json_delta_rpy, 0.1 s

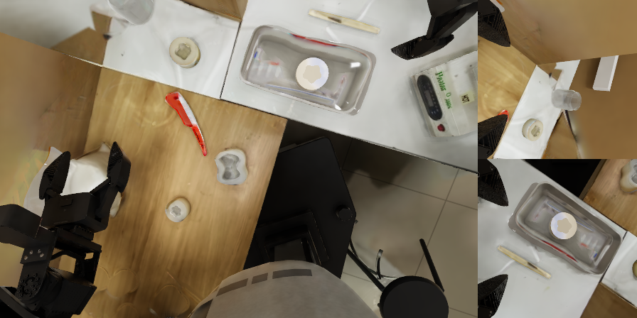R 379 -331 167, 4 29 -96, 99 -11 1, 92. L 367 221 197, 79 -13 -60, -17 -99 -1, 92. Camera 281 -103 700, -6 15 -99, -35 -93 -12

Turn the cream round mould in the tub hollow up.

{"right": {"position": {"x": -0.2, "y": 5.6, "z": -2.3}, "rotation": {"roll": -0.9, "pitch": 0.0, "yaw": 3.0}}}
